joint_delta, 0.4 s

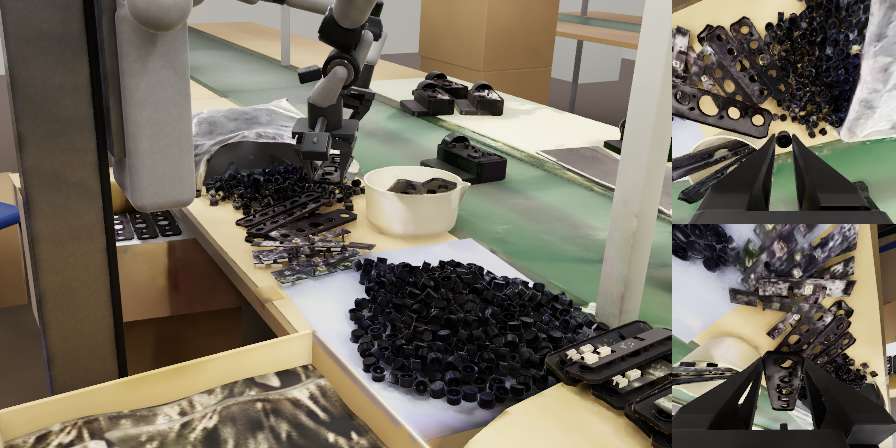R joints -86 20 -110 -105 -74 -33 -25, 274 3 120, 9 11 -99, -82 57 -1, 48. L joints -51 38 -54 -79 -32 -80 -82, 381 162 150, -23 6 -97, 30 96 -1, 20. Camera -252 -1097 493, 42 84 -35, 90 -44 2

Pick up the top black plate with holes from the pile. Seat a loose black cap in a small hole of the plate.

R499500500500500500502482 L354406282609629491526487
